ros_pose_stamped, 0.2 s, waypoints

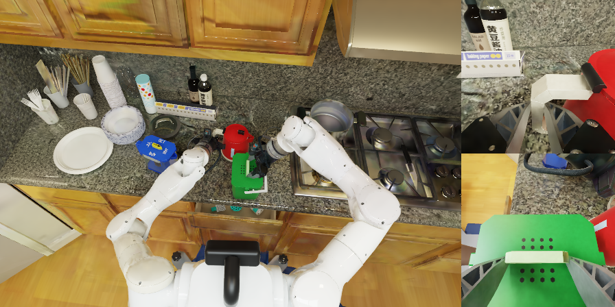R 469 -60 146, 2 52 -85, 100 -3 1, 64. L 671 90 91, 85 -19 -49, -22 -98 0, 13. Camera -104 6 1113, 55 1 -83, 3 -100 1
right_pose: {position: {x: 0.4693, y: -0.0604, z: 0.1458}, orientation: {x: -0.688, y: -0.673, z: -0.197, w: 0.186}}
right_gripper: {position: 0.0640}
left_pose: {position: {x: 0.6705, y: 0.0896, z: 0.0906}, orientation: {x: 0.858, y: -0.093, z: 0.502, w: 0.055}}
left_gripper: {position: 0.0129}

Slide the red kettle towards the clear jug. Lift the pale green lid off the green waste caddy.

right_gripper: {position: 0.0226}
left_pose: {position: {x: 0.6705, y: 0.0896, z: 0.0906}, orientation: {x: 0.858, y: -0.094, z: 0.502, w: 0.054}}
left_gripper: {position: 0.0000}
